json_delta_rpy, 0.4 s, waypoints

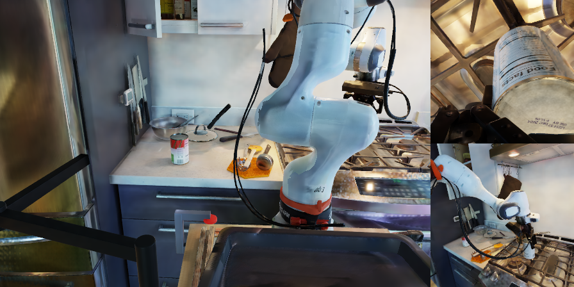R 557 -317 198, 16 -9 -98, 53 85 1, 75. Camera -680 169 574, 93 6 -37, 7 -100 0

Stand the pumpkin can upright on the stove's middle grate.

{"arm": {"position": {"x": 17.0, "y": -93.8, "z": -42.4}, "rotation": {"roll": -0.4, "pitch": 0.9, "yaw": -2.1}, "grip": 0.39}}
